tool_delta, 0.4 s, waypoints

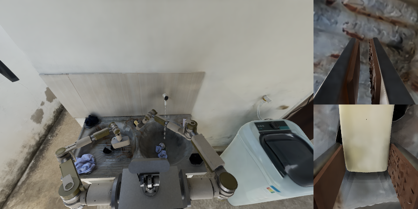R -164 1139 728, -33 90 28, 63 -1 77, 36. L -308 1193 506, 1 100 -8, 95 1 31, 7. Camera 1163, 1 74 68, 100 -1 0

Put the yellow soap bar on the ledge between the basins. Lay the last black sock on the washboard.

R500500500500500500496 L500500500501500500494
